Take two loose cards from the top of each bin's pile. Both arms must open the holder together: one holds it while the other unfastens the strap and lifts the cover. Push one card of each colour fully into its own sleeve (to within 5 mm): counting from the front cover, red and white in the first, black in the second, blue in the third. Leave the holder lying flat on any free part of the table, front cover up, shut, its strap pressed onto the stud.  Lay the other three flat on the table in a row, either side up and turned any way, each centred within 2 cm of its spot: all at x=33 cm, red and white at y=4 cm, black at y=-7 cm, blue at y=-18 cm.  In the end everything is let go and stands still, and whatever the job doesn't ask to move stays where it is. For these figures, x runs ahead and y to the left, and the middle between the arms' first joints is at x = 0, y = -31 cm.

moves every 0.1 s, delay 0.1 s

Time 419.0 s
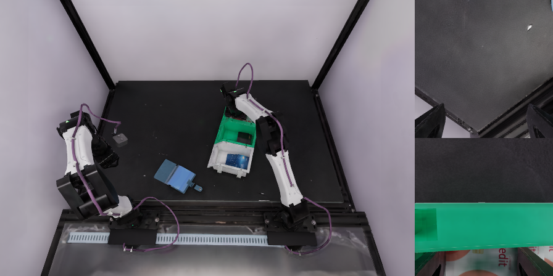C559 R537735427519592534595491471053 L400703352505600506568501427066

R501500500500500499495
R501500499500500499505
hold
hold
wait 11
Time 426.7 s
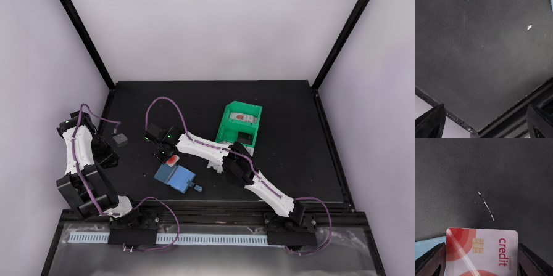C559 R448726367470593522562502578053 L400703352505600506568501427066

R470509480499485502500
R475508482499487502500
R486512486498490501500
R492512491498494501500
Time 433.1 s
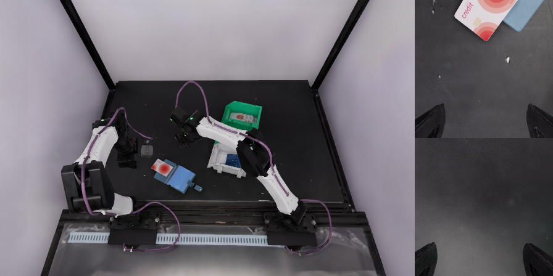C559 R478723387484595528587501549068 L421715357507600502505502400066

R539472518502516499500 L511512503499516501500
R542472521502517498500 L510513503499516501500
R544472521503517498500 L511513503500517501500
R548470524503519498500 L514514503500519501500
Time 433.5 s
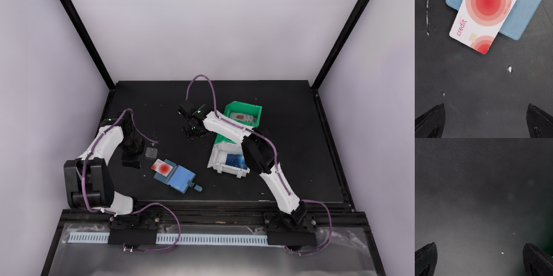C559 R488722393490595529593499536068 L425718358507600501491501400066

R539469518503515499500 L511512502500516501500
R542468520503516499500 L510512502500516501500
R542466521504517498500 L511512502500517501500
R546464525504519498500 L514514502499519501500
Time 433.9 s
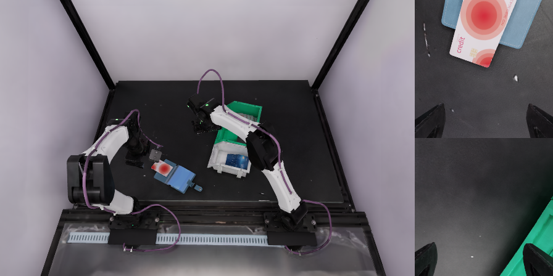C559 R498721398496596529597497524068 L429720359508600500477502403066

R536464520505516499500 L511512501499516502500
R539467522504517499500 L510513502499516502500
R543471521503517498500 L511512502500517502500
R548471524502519497500 L513514503500519502500
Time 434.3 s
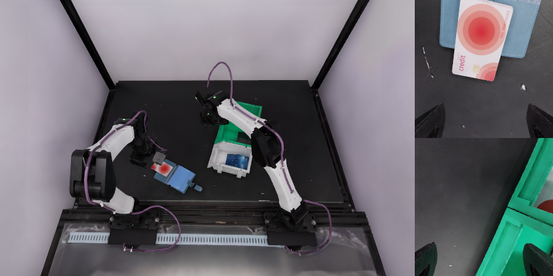C559 R507716405499595531599497511068 L434723360507600498463501407066

R539477518502516497500 L510512502500516501500
R543486518501517496500 L504508501500510501500
R545498516498517494500 L500505500500506501500
R546500518498518494500 L499504498500504501500
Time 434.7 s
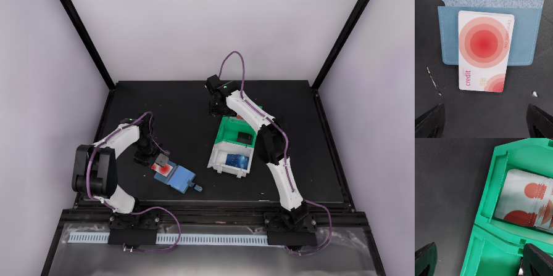C559 R517710412503594534600498496068 L436725361507600498453501411066

R538499515498515495500 L499504498500504501500
R538499512499514495500 L499504497499503501500
R535498509499513495500 L499503497499503501500
R531499508499512495500 L499502498
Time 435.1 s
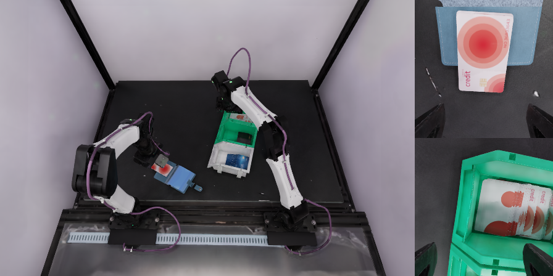C559 R525712417509594532599496485068 L436726361507600498452502413066

R528499508499511496500 L499502499
R526499506499510496500 L499502499
R525499504499509496500
R523497504499508496500
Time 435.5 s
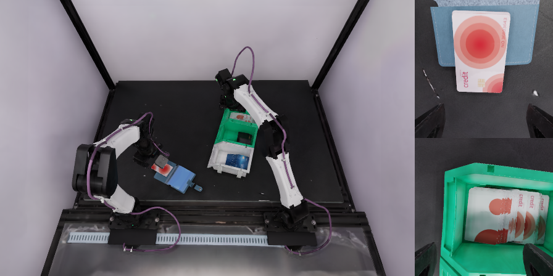C559 R529713420511594531598495479068 L436726360506600497450501413066

R521497503500508496500
R520497503500508496500
R521498502499508495500
R519498502499507496500
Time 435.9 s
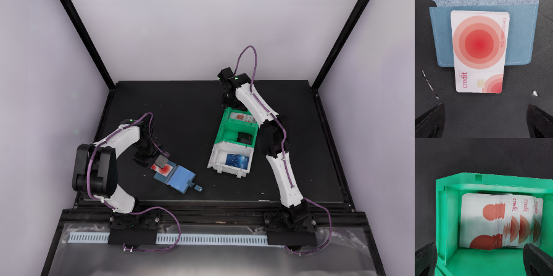C559 R531713422512594531597495475068 L436726360506600497450500413066

R518498501499506496500
R516498497499505496500
R515496497499505496500
R514496497499504496500
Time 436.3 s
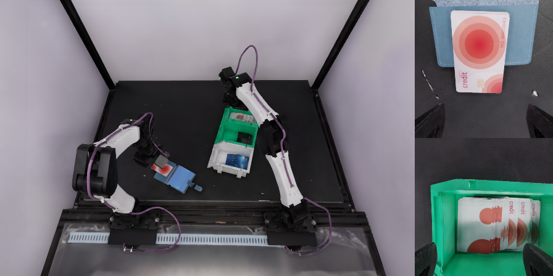C559 R532713422513594531596495474068 L436726360506600497450500413066

R514496497499504496500
R512496498499504497500
R509496499500503498500
R504497500
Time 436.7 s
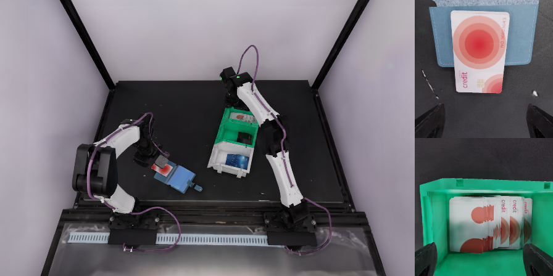C559 R536712422517594530595492471068 L436726360506600497450500413066

hold
hold
hold
hold
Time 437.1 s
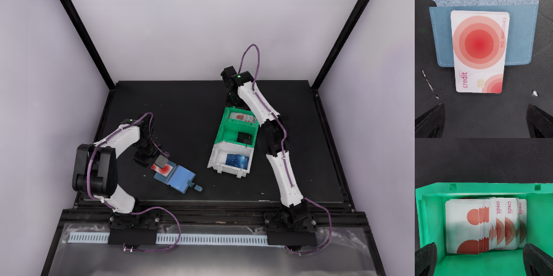C559 R536712422518594530595491470068 L436726360506600497450501413066

hold
L507504497498500495500
L513508495496501490500
L518511493494502487500
L521511492494503485500
L519509493495503486500
L515504496497502489500
